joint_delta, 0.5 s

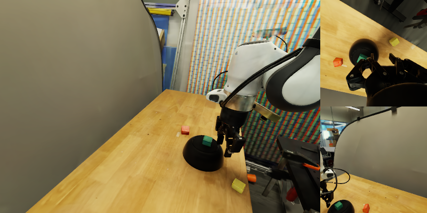R joints -2 17 2 -149 -1 166 -29, 430 8 106, 0 2 -100, -50 86 2, 56. Camera 459 462 463, 40 -80 -45, -89 -46 3

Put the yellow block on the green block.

R504495517434398559353505
